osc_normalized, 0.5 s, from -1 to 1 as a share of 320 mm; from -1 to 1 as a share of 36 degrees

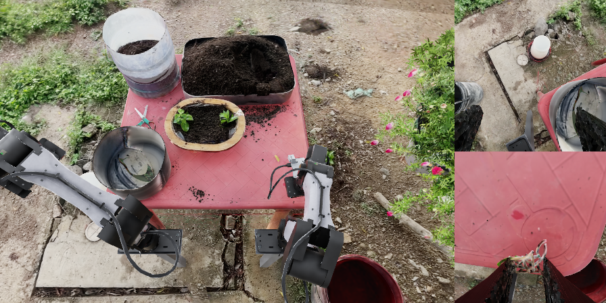R 169 -268 52, 18 5 -98, 14 -99 -2, 32. L 127 466 312, 24 44 -87, 88 -48 0, 94. Camera -164 -36 962, 47 1 -88, 0 -100 -1

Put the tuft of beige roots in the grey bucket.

[0.002, 0.000, 0.001, 0.000, 0.000, 0.000, 0.34, 0.000, 0.000, 0.000, 0.000, 0.000, 0.000, -1.00]
